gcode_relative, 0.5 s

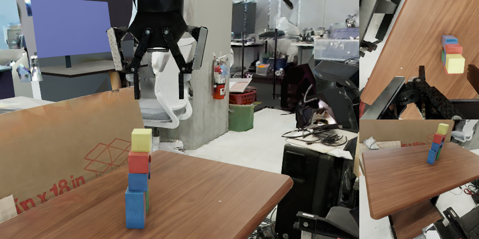R 537 40 211, -2 0 -100, 84 54 -1, 60. Camera 195 503 315, 54 -81 -24, -83 -55 0

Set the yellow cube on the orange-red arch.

G91 G1 X-4.6 Y-0.3 Z-2.1 A0.0 B0.0 C0.0 S59.6
